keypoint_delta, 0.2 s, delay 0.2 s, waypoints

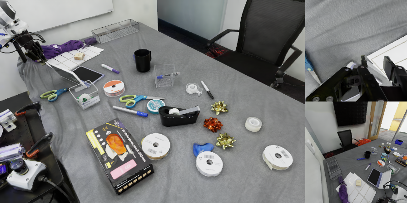R -606 518 926, 32 95 -1, -14 5 99, 33. Camera 608, -4 67 74, 100 5 0

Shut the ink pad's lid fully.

R527484418449514512443510496
